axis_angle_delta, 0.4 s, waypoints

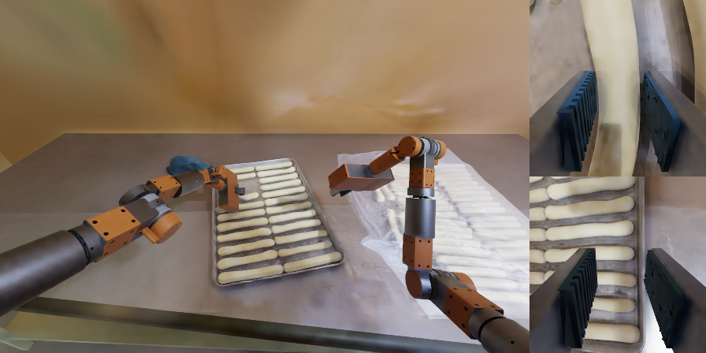R 603 -248 223, 41 28 -87, 19 -96 -21, 28. L 777 115 30, 47 -36 -81, -88 -10 -47, 26. Base. Camera 57 0 730, 78 1 -63, 0 -100 0

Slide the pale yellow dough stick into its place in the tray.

right position: 0.0 0.0 0.0; gripper: 2.7
left position: 0.0 -0.2 0.0; rotation: -0.49 0.07 0.87 0.2; gripper: 2.6
base: 0.0 0.0 0.0
